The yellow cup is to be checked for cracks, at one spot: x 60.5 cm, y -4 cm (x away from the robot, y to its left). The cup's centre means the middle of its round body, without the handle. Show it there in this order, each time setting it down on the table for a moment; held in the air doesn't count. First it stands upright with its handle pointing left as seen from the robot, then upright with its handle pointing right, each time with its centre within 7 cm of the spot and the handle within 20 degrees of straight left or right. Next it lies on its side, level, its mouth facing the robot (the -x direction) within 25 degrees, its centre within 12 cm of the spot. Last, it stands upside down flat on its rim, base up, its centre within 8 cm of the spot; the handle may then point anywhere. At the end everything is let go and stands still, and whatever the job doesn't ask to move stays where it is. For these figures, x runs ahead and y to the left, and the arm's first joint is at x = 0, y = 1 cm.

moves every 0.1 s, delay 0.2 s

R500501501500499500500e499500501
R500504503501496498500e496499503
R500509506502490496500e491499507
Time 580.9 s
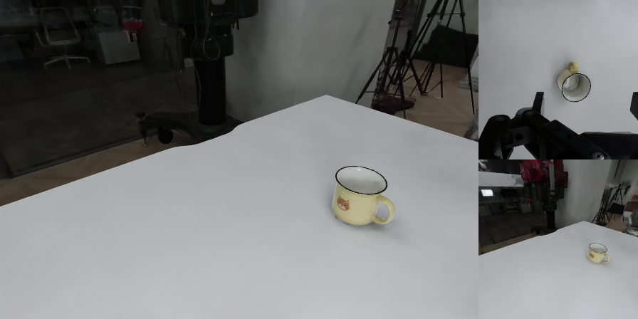C532 R594510357484598485419479445088e634416253

R499516511504483493500e485498512
R499523517505477491500e479498518
R499529521505471489500e473498524
R499535524505465488500e470499529
R497540526503460488500e468501534
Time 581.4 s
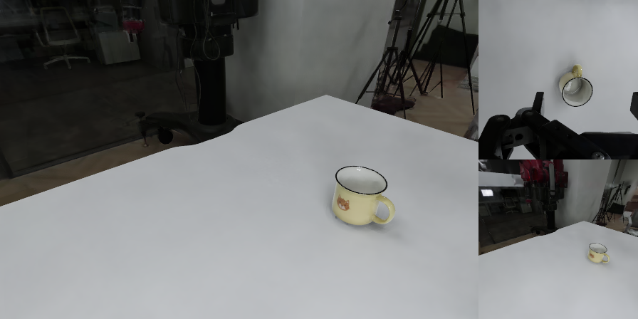C532 R592514358492599486428485432088e631416256

R494545527502455488500e467503539
R489549527499451489500e468505543
R484552526497448491500e470508547
R479554524495446493500e472511550
R474556521493444495500e476514551
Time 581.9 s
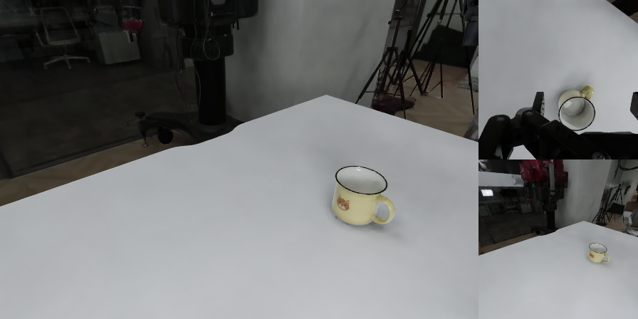C532 R590528363511599491466495406088e621416265

R469557517492444497500e479516551
R464557513491444499500e484518551
R460556509491445502500e488520550
R457553505490447505500e492521547
R455548502490450506500e496521544
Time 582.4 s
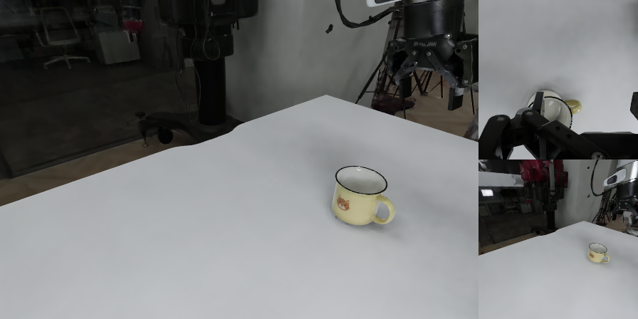C532 R578552367524597495540485410088e612421283

R455542499491453508500e499521541
R455535498492458509500e502520537
R459528498494463509500e504518532
R464522499495469508500e504516527
R471515500497476507500e505513521
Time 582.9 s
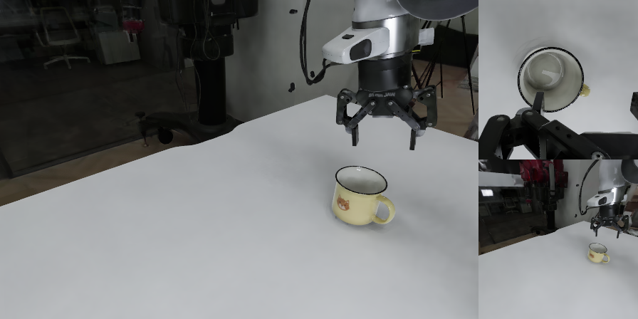C532 R563568363520598496583481447088e609427296

R479510503498484506500e504510515
R488504505499490505500e504506510
R494501507500494503500
R497499507500497502500
R497499507
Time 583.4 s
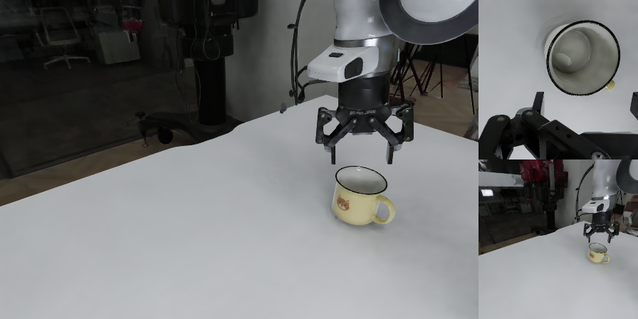C532 R553574360515599496595485474088e609431302

R497499506
R497499506
R498500505
R499500504
hold
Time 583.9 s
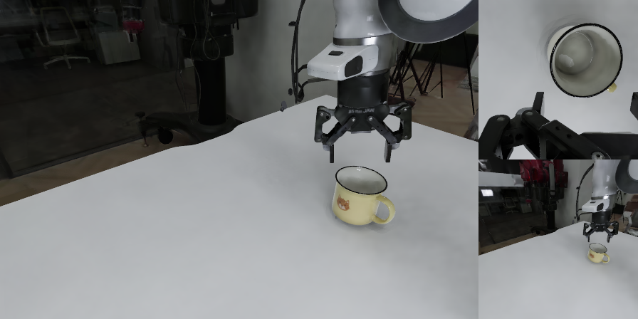C532 R553574361514599496596486475088e610432303

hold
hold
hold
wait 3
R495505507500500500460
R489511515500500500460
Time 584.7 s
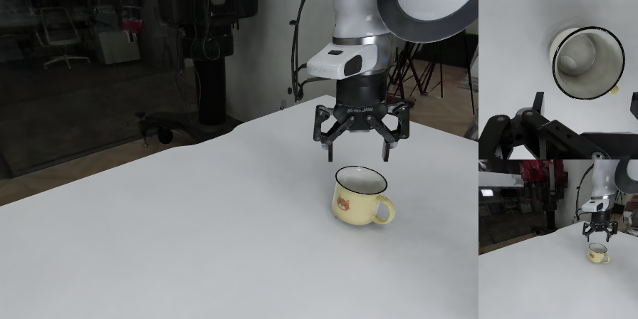C532 R553574362513599496596487476088e610432304

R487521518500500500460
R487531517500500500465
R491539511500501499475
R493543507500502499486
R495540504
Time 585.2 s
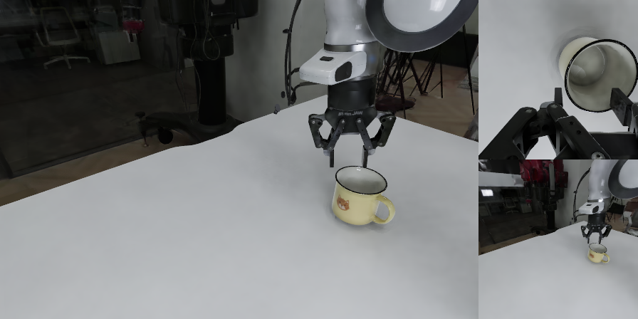C532 R550578367512599497597488479049e609436309

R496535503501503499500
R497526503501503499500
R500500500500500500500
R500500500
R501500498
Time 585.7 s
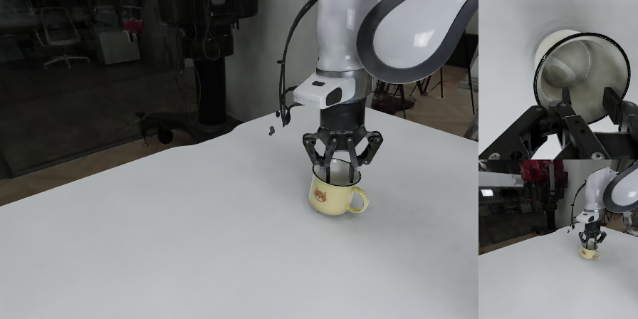C532 R548587368511599497597488479040e608442314

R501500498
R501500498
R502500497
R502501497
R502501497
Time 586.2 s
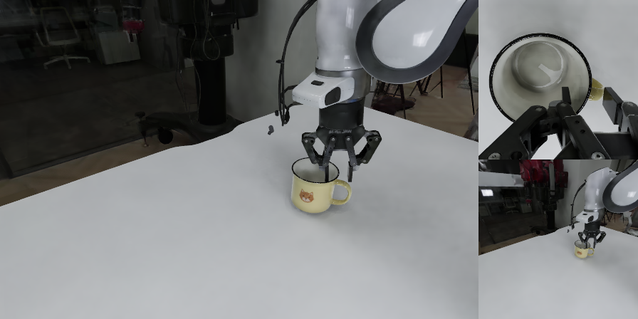C532 R548587369511599498597489479040e608442315

R502490497499498500500
R502479497499496499500
R491467500499491499500
R481457502500487498500
R469461505500486498500
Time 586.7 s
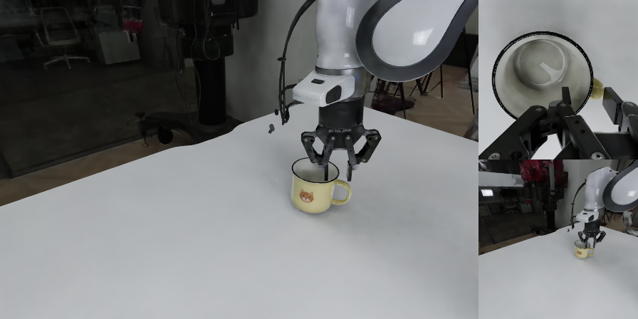C532 R547586369510599497598489482040e608442314

R461470507500486498500
R459481507499488497500
R463496507499486497500
R466508507498485497500
R478521506498485498500
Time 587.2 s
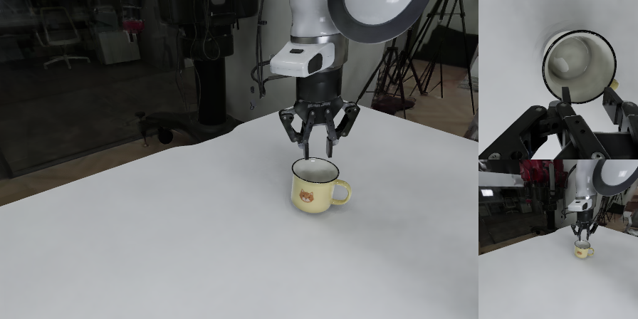C532 R535574371511599501599489500040e606441312

R489529506499487498500
R497534505500491498500
R500536505500495498500
R498535506501497499500
R496534506
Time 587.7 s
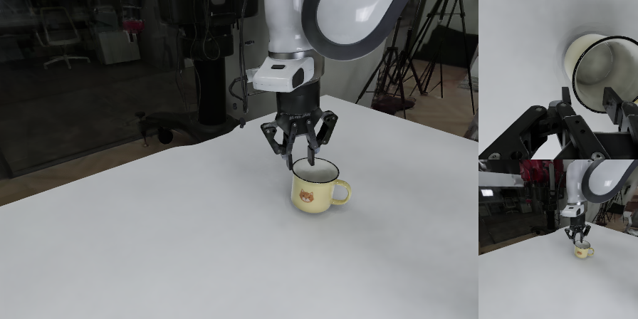C532 R529580371512599500598488515040e602446317

R495528506
R494523506
R495514506
R495507506503501499500
R496503506503501499500
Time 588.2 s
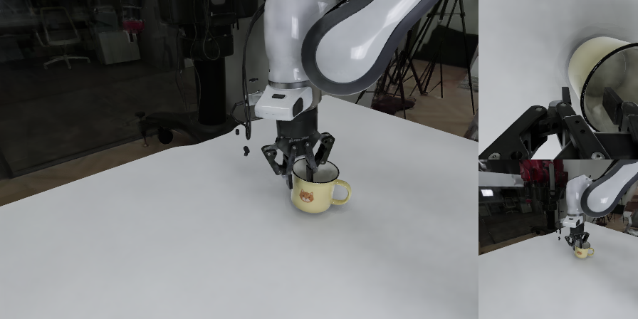C532 R530592371513599499598488518040e600453321

R496501505503501499500
R497502505503501499460
R498502504503501499460
R498502503503501499464
R498502502502501500474
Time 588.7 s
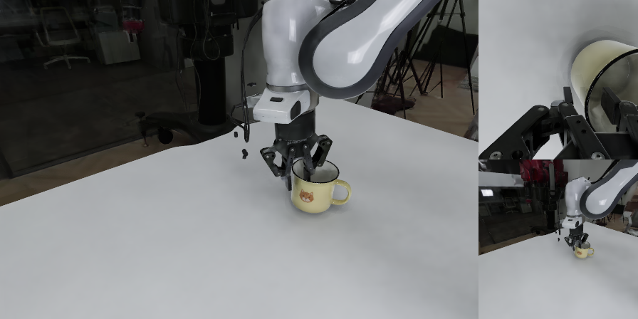C532 R529593372513599500598487518031e599454321

R499501501501501500484
R500501501500501500491
R500492500500501500491
R500484500500500500491
R500471500
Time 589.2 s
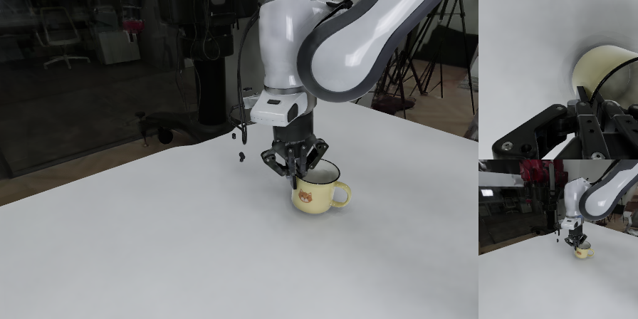C532 R528593373514599501598486517009e598454321

R500459500
R501461498
R505468496
R508478493
R510485490497499498491
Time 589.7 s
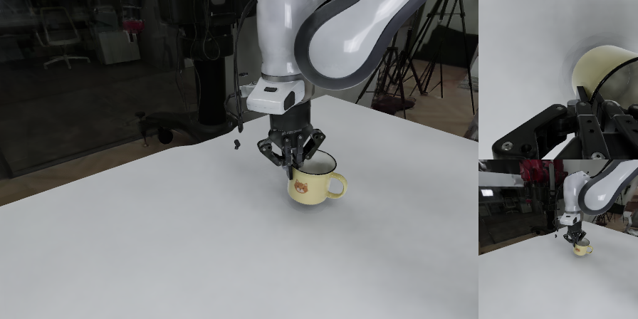C532 R526588375512599504598488516009e598453320

R509489491497499499491
R506492494
R504495497
R501498499
hold
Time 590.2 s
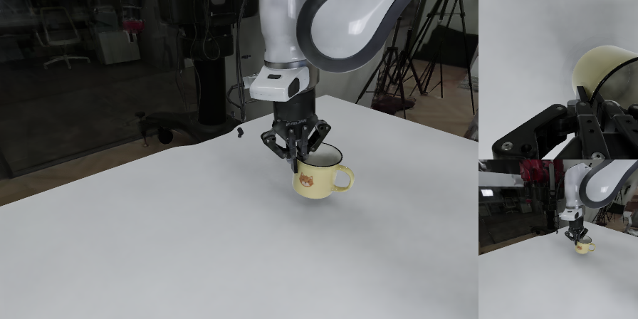C532 R528583373513599502598487516009e600449318

R498501500
R498501501
R498501501
R498501501
R498501501
R498501502
R498501502
R498501501
R498501501500521500491
R498501501500542500491
R499501502501559499491
R500502504501567498491
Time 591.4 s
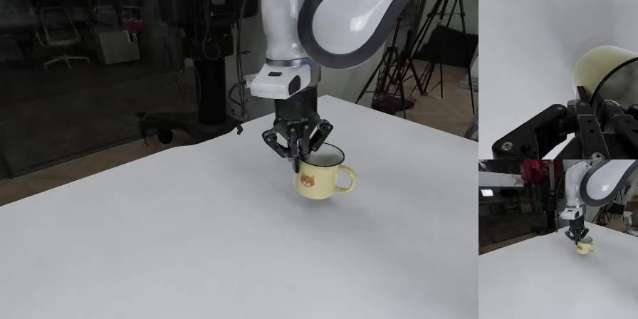C532 R528582372513599499599488508009e600448317

R500502503501571497491
R500501503501572497491
R500500503501573497491
R501500504501573497491
R510499514502560497491
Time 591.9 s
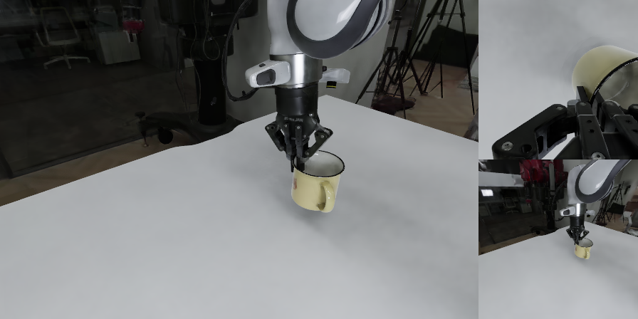C532 R528583371508599488572486432009e598449317

R519499524502548498491
R528500532502538498491
R531502535502533499491
R524502528502524499491
R518509522502524499491
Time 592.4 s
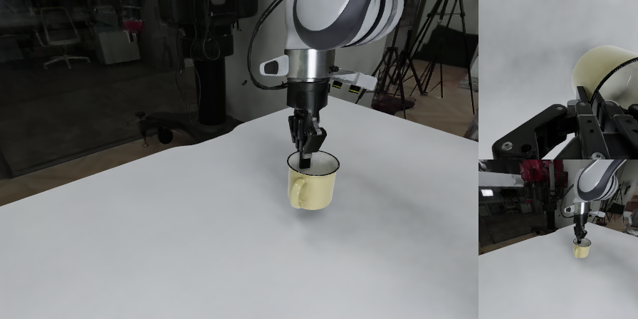C532 R533583377501599484514484402009e599448317

R511515516502523499491
R506517512502520499491
R503521509502514499491
R501522506502509500491
R499519505502506500491
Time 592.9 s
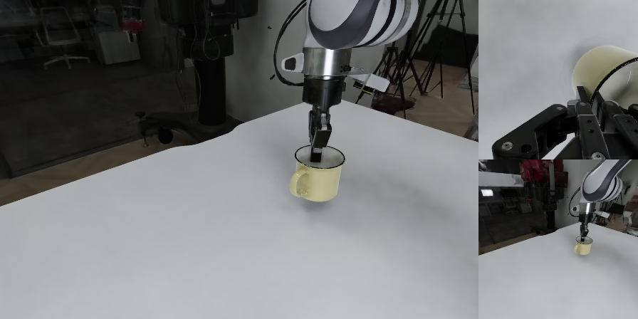C532 R539585383498599485489485402009e601449318

R499518504502504499491
R499516505502504499491
R499514505502503499491
R499513506502503499491
R500514507502503499491
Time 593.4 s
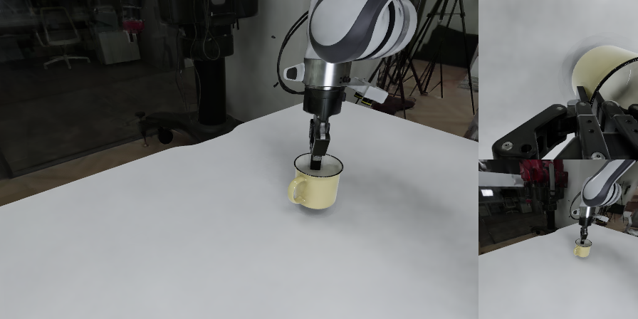C532 R540589383497599485485484402009e600451320

R500514507502503499491
R500515507502503499491
R499513507502503499491
R499511507502503499491
R499509508502503499531
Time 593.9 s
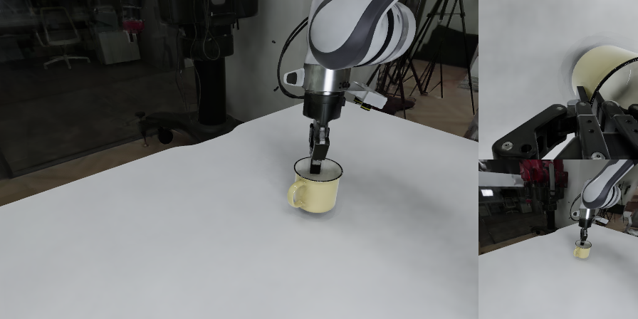C532 R540592383497599484485484402009e600452320

R499508508502503499531
R499507507502503499529
R500509505502502499520
R501509503501501499510
R501507501
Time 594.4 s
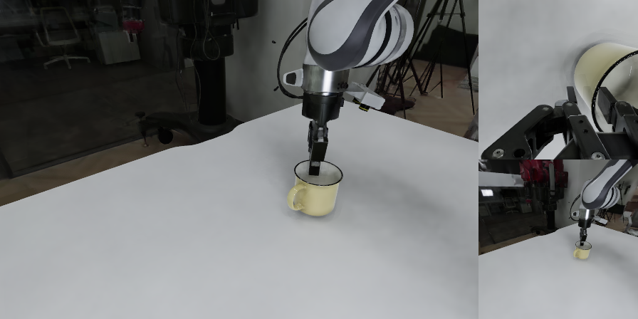C532 R539592384497599485483485403035e599453321

R502504501
R501501501
R501499501
R501498500
hold
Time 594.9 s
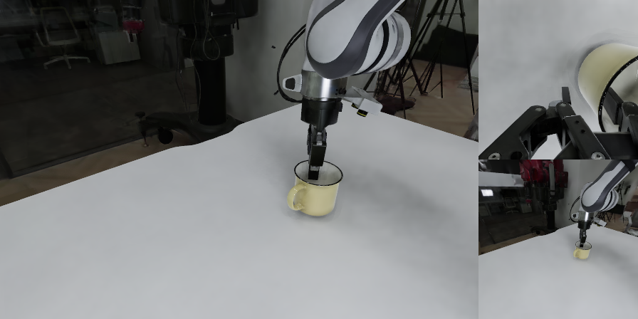C532 R539595384497599486482486403040e599455322

hold
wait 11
R502497493500500500460
R504495488500500500460
R503495489500500500463
R502495492500500500474
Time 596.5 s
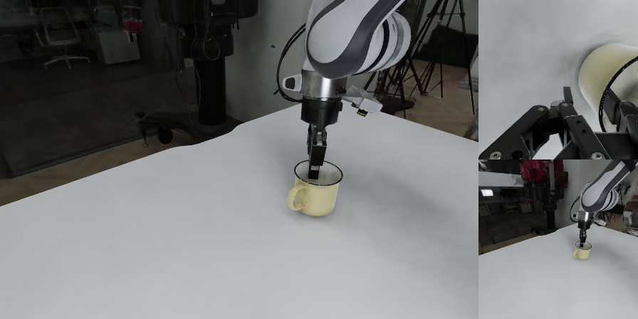C532 R539594384498599486482486403032e599455321

R500497496501500501484
R499498498501500501491
R498489497501504501491
R497480494501509501491
R492476481501515501491
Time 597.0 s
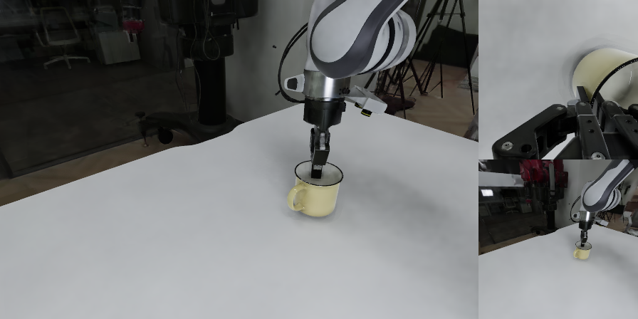C532 R540594382498599486482486403009e599452320

R488474468500519501491
R488478466500518501491
R486483460500520501491
R485487457500522501491
R488491464500519501491
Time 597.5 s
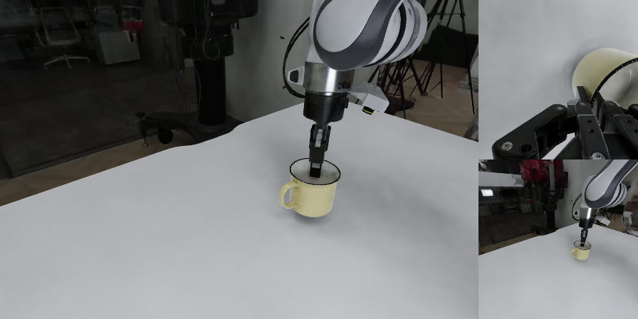C532 R538588375496599487465486407009e599447316

R493492476500536501491
R497493490501555501491
R500493499501569500491
R502493502501576500491
R500493502501578500491
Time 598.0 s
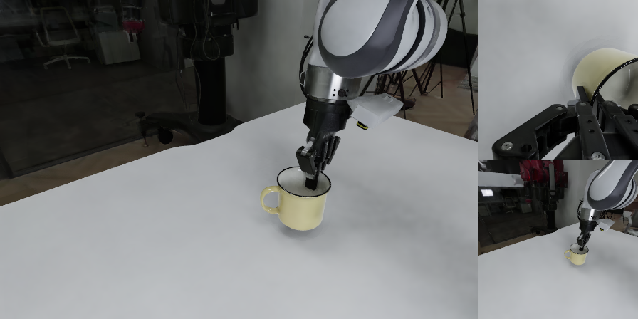C532 R534587364491599489429486431009e596441309

R499492502501580500491
R498492501501580500491
R498492501501580500491
R498492502501580500491
R498493503502577500491
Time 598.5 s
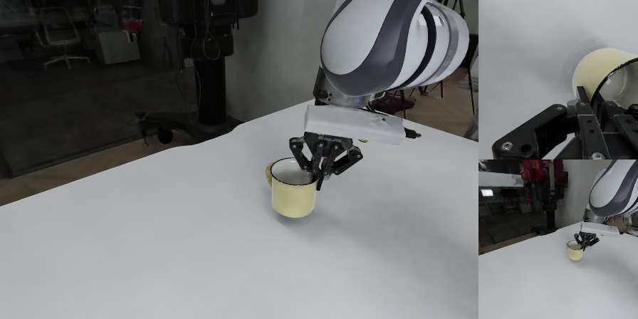C532 R535588364488599502404488524009e589439301

R497493504502558501491
R497494505502559501491
R498496506502565501491
R498504504502558500491
R494511499501547500491
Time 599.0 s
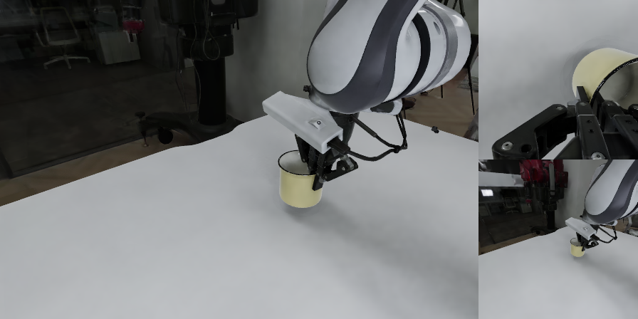C532 R535586363494599510449489585009e579438291

R492517500500535500491
R493518503500528500491
R494516508500520500491
R494512511500514500491
R492509511500508500491
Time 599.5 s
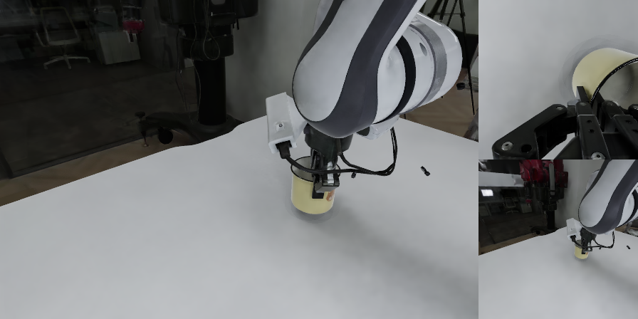C532 R536590361501599513506487599009e571441284

R491507511500504500491
R490504509
R490501508
R491501508500501501531
R491501507499501501531
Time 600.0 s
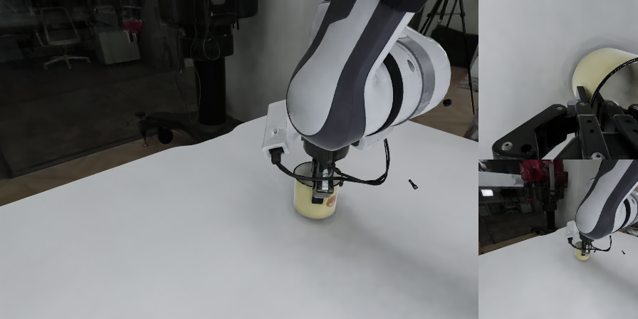C532 R536593362503599513517487598009e568444285

R491501507499501501529
R494502505499500500520
R497495503499499499510
R500486501
R500477500498494505500
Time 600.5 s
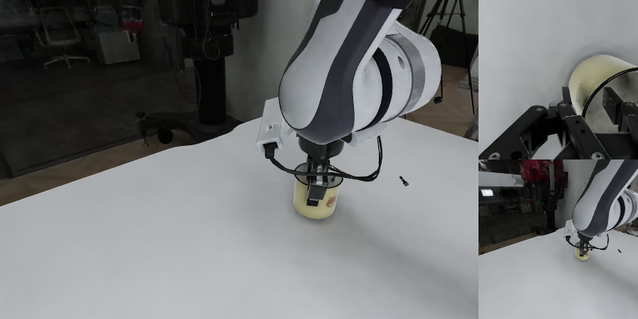C532 R534593363502599513519487597040e568445285

R500471498495489512500
R503467498493485517508
R508463500491483520508
R514464504492482522507
R516466505492482522500
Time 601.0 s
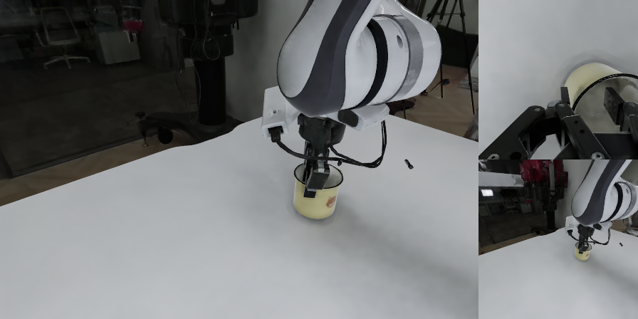C532 R532588365493599508511492599046e573442288

R518473508493482522500
R519479510493481521500
R517485512493481521500
R516490515494481521500
R515494517494482521500
